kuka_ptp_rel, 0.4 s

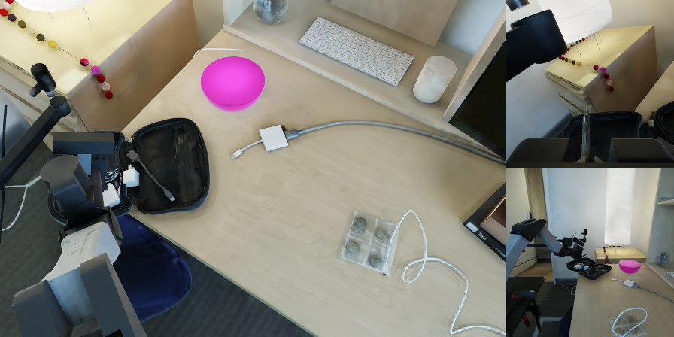R joints 58 133 82 34 6 24, 330 530 80, 59 75 -28, 66 -66 -36, 7. Camera 152 23 774, 43 26 -87, 51 -86 0

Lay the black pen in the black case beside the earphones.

PTP_REL {A1 0.00, A2 -0.23, A3 -0.03, A4 -0.34, A5 -0.18, A6 0.09}
GRIP(0.0)
